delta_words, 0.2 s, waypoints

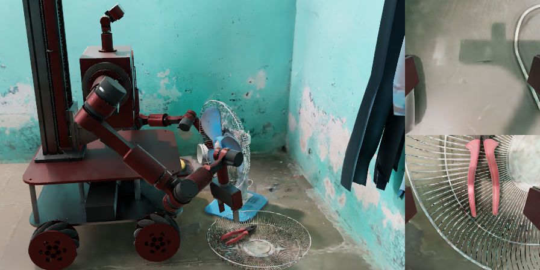R 110 932 1594, 15 98 11, 56 0 -83, 92. L 100 909 2215, 56 81 20, 8 19 -98, 92. Camera 1051, 0 34 94, 100 0 0

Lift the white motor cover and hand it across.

R left 2 down 3 near 1 tipaway 0 open 1 L right 1 down 7 away 125 tipaway 16 ccw 13 tipleft 14 close 1
